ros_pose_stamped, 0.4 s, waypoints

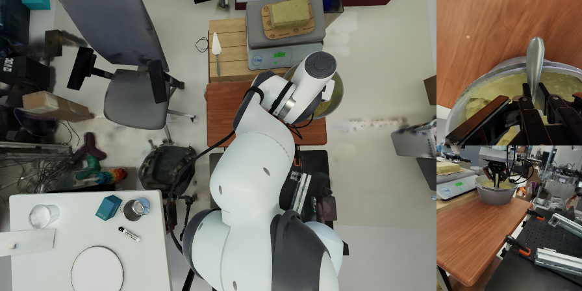R 547 -60 128, 9 -16 -98, 87 50 0, 13. Camera 298 204 844, 8 8 -99, 0 -100 -8
pose: {position: {x: 0.5470, y: -0.0601, z: 0.1278}, orientation: {x: 0.499, y: 0.862, z: -0.045, w: 0.080}}
gripper: {position: 0.0131}

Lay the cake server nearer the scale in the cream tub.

pose: {position: {x: 0.5498, y: -0.0640, z: 0.1237}, orientation: {x: 0.498, y: 0.861, z: -0.052, w: 0.085}}
gripper: {position: 0.0352}
